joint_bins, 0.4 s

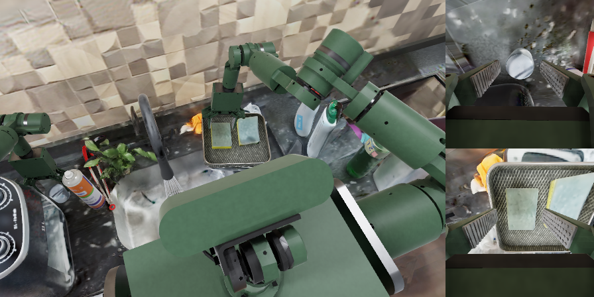R joints 10 117 55 46 51 60 11, 595 -164 119, 6 9 -99, -29 -95 -11, 79. L joints -12 76 63 -51 -140 64 -4, 596 451 52, -9 9 -99, -19 -98 -7, 73. Torso joints 344. Base. Camera 17 53 1031, 46 -18 -87, -36 -93 0

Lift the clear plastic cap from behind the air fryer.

128 128 128 128 128 128 128 240 133 129 128 131 128 125 129 216 128 128 128 128
